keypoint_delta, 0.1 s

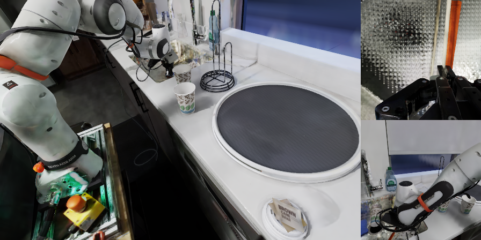R -154 577 1036, -1 99 16, 19 -16 97, 3. Camera 676, -11 67 73, 99 16 0

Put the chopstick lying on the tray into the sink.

R504531515510500504509501496
